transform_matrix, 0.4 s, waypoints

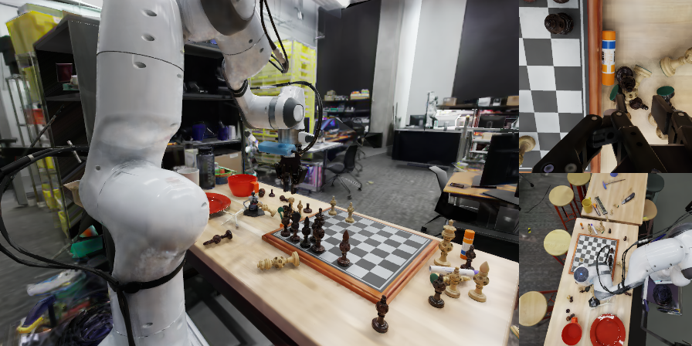R 540 179 119, 0 0 -100, 0 100 0, 30. Camera -97 -389 391, 64 73 -24, 75 -66 0
matrix: -1.000 0.002 -0.003 0.540 0.002 1.000 -0.003 0.179 0.003 -0.003 -1.000 0.119; gripper: 0.030

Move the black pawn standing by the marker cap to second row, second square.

matrix: -1.000 0.002 0.004 0.541 0.002 1.000 0.000 0.178 -0.004 0.000 -1.000 0.067
